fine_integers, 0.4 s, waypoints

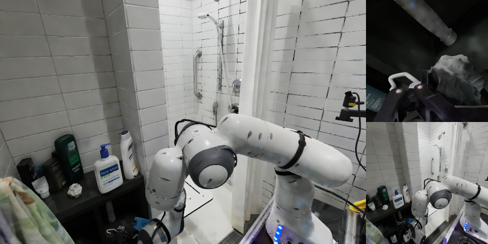R 560 392 -112, 96 8 -27, -14 -69 -71, 73. Camera -84 602 639, 67 -66 -34, -71 -70 -4
56015,39238,-11181,-20033,7865,-14708,7299

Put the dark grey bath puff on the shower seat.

54829,37908,-9297,-19705,8357,-14857,3325
